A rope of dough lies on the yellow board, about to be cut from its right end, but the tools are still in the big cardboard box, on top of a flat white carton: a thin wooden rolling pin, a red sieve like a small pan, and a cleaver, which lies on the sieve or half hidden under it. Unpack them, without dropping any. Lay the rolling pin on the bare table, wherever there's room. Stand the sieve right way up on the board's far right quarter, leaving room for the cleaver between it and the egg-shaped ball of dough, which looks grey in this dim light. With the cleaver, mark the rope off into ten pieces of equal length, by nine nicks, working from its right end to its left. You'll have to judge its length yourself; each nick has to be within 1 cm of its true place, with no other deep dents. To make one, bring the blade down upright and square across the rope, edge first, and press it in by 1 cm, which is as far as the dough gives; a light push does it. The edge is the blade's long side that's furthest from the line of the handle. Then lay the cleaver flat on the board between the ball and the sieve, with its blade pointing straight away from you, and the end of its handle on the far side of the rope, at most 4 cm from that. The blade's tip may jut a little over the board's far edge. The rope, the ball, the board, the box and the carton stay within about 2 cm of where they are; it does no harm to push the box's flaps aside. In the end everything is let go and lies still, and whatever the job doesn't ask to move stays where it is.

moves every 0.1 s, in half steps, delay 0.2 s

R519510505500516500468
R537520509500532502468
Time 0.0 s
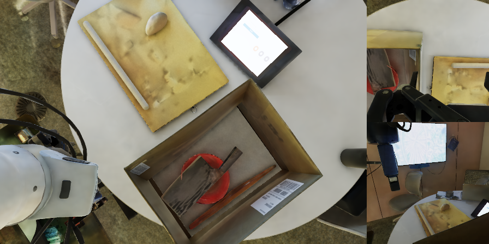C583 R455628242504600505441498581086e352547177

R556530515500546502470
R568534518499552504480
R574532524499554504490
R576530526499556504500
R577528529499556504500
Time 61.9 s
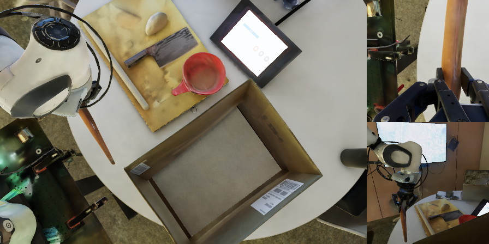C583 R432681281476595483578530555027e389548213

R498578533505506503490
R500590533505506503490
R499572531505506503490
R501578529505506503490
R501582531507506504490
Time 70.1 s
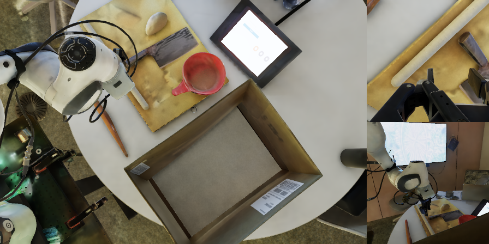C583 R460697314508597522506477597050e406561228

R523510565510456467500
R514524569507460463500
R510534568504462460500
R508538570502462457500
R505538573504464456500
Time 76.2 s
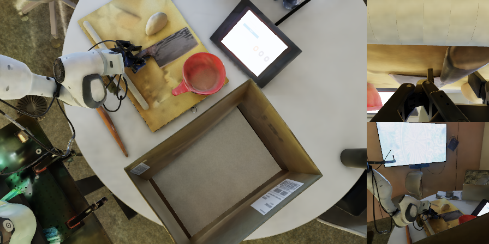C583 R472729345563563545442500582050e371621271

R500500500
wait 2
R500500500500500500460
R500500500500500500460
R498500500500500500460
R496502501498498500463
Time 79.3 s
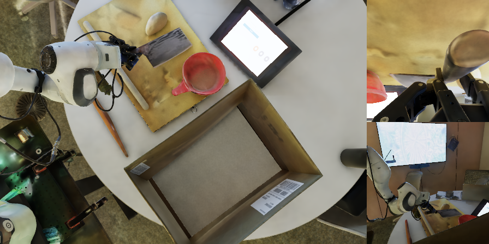C583 R464713338548579538440499580029e383588261

R433378404480492539490
R423370391475490543490
R448386409482492531490
R451378404483490529490
R448394401484494531490
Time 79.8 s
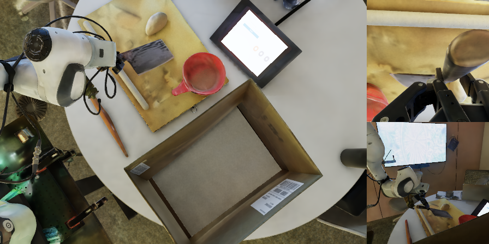C583 R452697327524593529436492577029e394564239

R436400398485496537490
R446406407494498534490
R457414416503502532490
R473432432516510527490
R486450445527514523490
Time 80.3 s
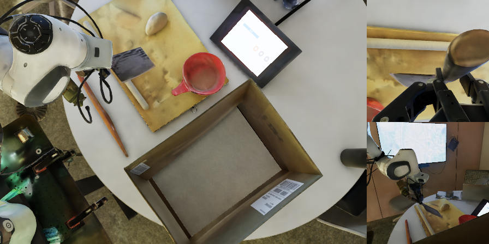C583 R442680315500597524436482574029e393552220

R498464456534520521490
R505470462539522520490
R512472468541524518490
R515470473543526517490
R514470475543526517490
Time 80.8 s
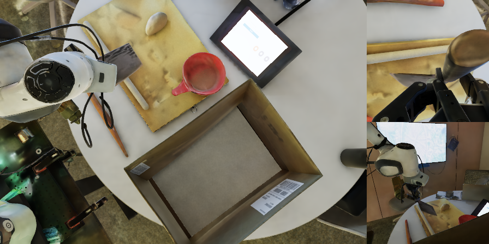C583 R440675311487588546447454572029e389548213

R512468476545524517490
R512466476545524519490
R514464477545524519490
R516464475544524521490
R516464475546524521490
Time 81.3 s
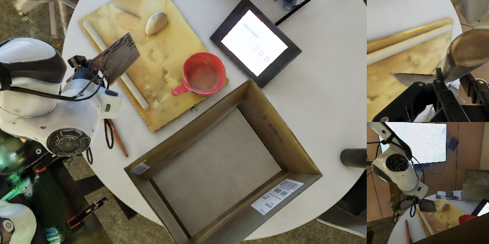C583 R440672311485569571464429560029e389548210

R515468473546526521490
R516472469547526519490
R516490459545530517490
R518506451543532517490
R520530435540536514490
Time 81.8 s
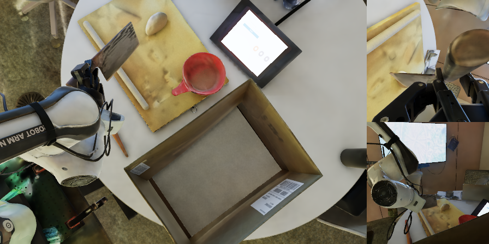C583 R442668310490542590480410539029e393548209

R521548423538538511490
R521558414535538508490
R519564412534538506490
R519556422528532505490
R517562428526530504490
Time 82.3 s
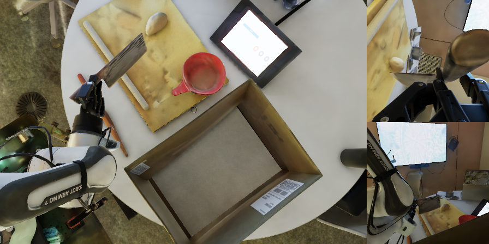C583 R444676299509519598489402519029e404553211

R515562436523528506490
R512560441521526505490
R507560452517520506490
R503552462511512507490
R505544472509508506490
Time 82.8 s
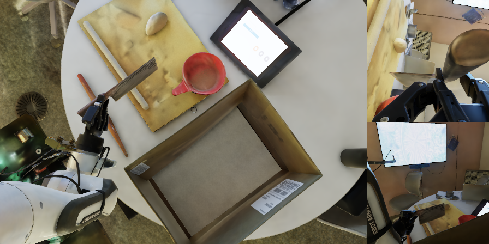C583 R446687289525505597491401508029e421564214

R505532481507506506490
R504524482507504504490
R502518484507502506490
R502516482507502506490
R500514482507502506490
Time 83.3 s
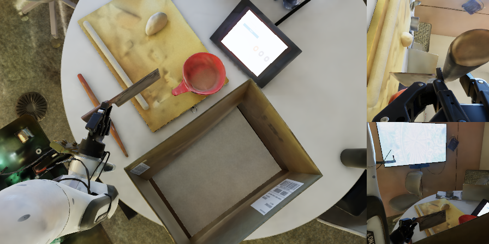C583 R447695287529503596491401506029e430574216

R498514481507502506490
R498510481505502505490
R496506483505500505490
R498500483505500505490
R497494485505498505490
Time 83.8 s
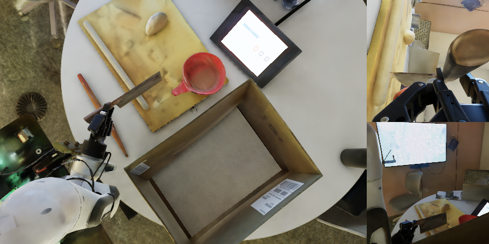C583 R448699286531501595491401504029e434578217

R495492485504498507490
R495490485502498507490
R494490484502498507490
R491490486504498507490
R488490489504496507490
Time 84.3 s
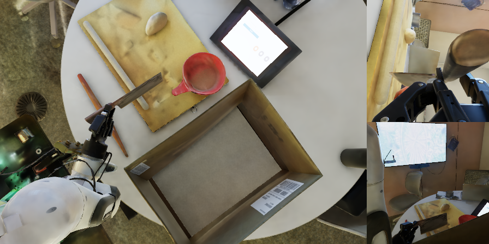C583 R448699285532501595491401504029e435579217

R489492495503496505490
R492494498
R495494503
R497496503
R499496504
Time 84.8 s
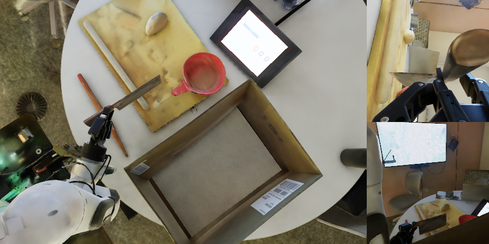C583 R447699284531500595494400502029e435579216

R500496502
R502496500
hold
hold
hold
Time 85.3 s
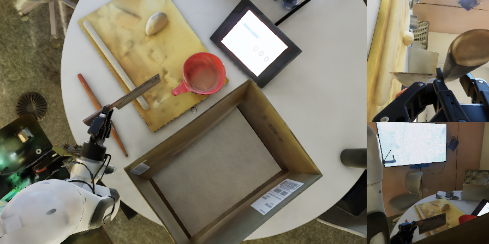C583 R447698284530500595494400502029e434579217

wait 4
R506506493501500502490
R510510486505498503490
R510514486505498503490
R510516492
R511516498
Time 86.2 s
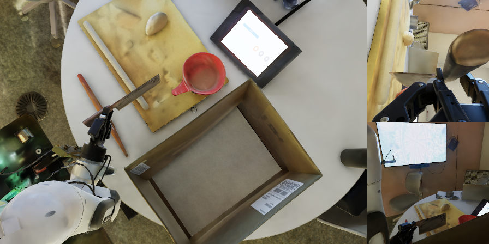C583 R447698283529500596495400502029e434578216

R508516502
R508518502
R506522501
R506528499
R506534499
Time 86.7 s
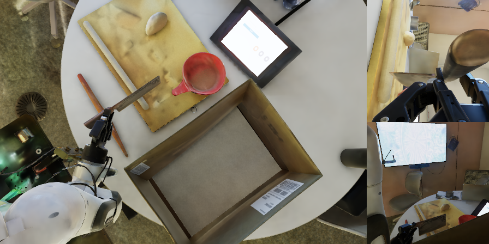C583 R448699282529500596495400502029e435580216

R506538499
R506540499
R506542501
R506542501
R500500500500500500490
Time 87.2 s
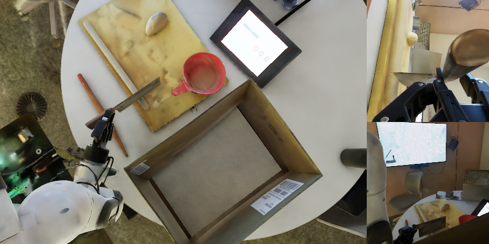C583 R448702282529500596496400501029e436582217

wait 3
R500492502
R501486502498500500490
R502480507494500501490
R504478509489500502490
R506480516485500501490
R509480521484502500490
R508484518487504501490
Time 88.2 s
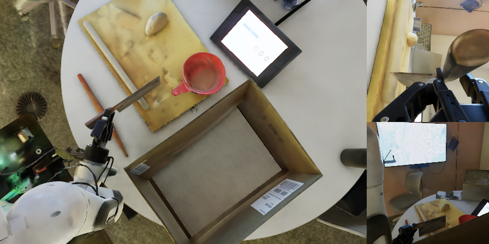C583 R448700283527503596496400504029e434578217

R505490514491506502490
R502496507496506501490
R504504501498506501490
R506508501498506501490
R508508502498506501490
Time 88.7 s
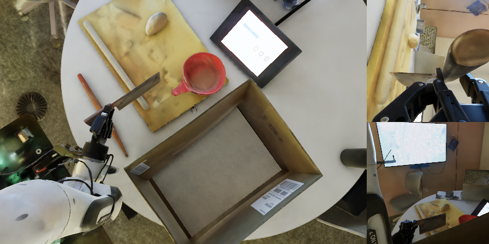C583 R448697285526507596496400509029e429572217

R505506503
R503504503
hold
hold
hold
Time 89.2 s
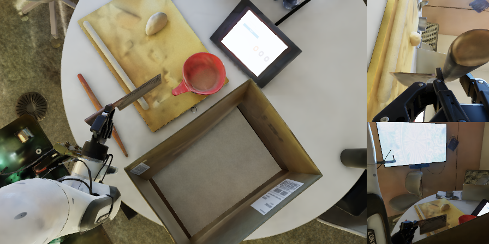C583 R449698285528509595497401510029e429572217

hold
R502506499
R502512499
R502512499
R502516500
R502520500
R504524501
R504526501
R506526501
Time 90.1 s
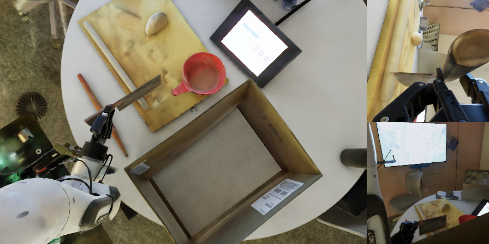C583 R448699284529509595498401510029e429573217

R506526501
R505524503
R505524503499500498490
R505524503
R503526505
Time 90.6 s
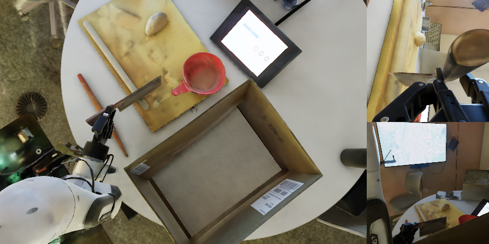C583 R449701285529510595499401511029e431575218

R503526505496500499490
R503528505
R503526505
R501522502
R501522502
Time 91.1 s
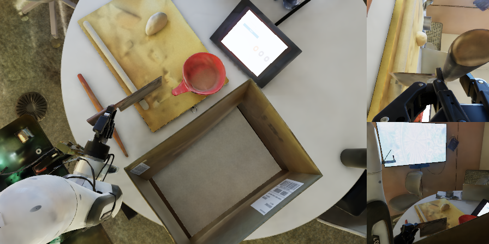C583 R449702285529510595499401511029e431576218

R500522502
R500522502
R500522502
R498522500
R496520499
R495518497
R495518497
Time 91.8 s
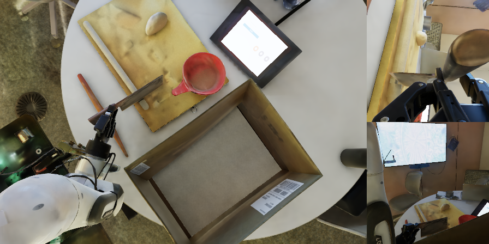C583 R450703286529510595497401511029e432576218

R495518495
R494496492500500502490
R492474490502500499490
R492458490
R492440490
R489440495
R487440501
R482450516
R475460525
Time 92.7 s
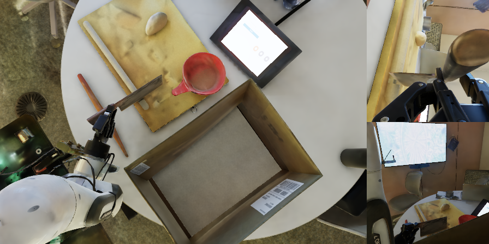C583 R449701286529510595497401512029e431575218

R473468528
R473472526
R478474522
R485474513
R487476511
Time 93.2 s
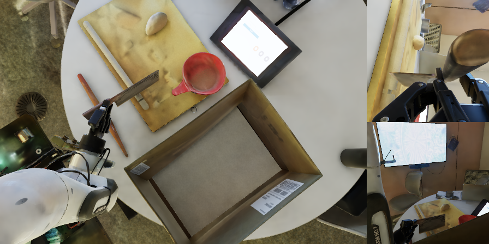C583 R445700290529510595498401511029e429573219

R487478511
R485480513
R485482513
R487482509
R490482506
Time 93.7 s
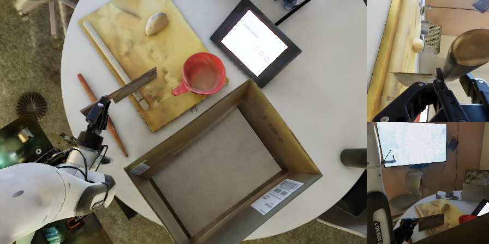C583 R444700293529510595498401511029e428573221

R491482504
R491482502
R491482502
R493482502
R494482501
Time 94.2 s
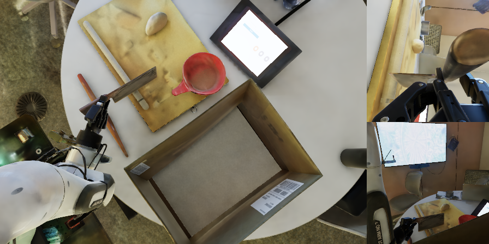C583 R443700293529510595497401512029e428573221

R498484500
R503486497
R507490496
R507494496
R507498496
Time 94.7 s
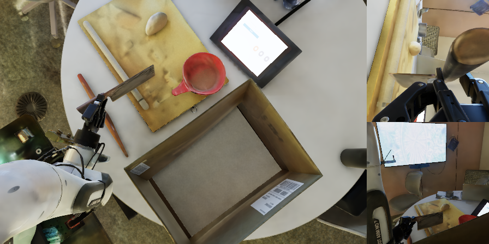C583 R442698294528509595497401510029e427573221

R505502495
R505504495
R503504497
R503504497
hold
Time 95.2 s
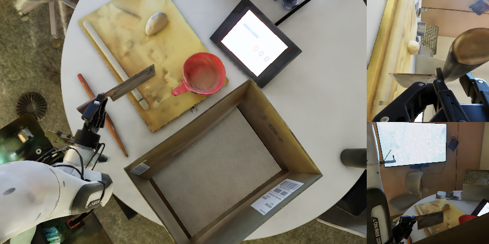C583 R442697294529509595496401510029e427572221

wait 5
R497502505
R494502509
R494502509
R494502509
R494506509
R494512509
R494520507
R497526505
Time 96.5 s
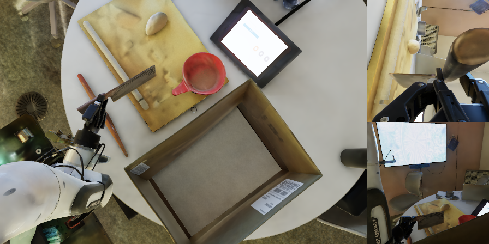C583 R442698294529509595496401510029e427573221

R498530508
R502532509
R503530511500500498490
R505532512498500500490
R504530509
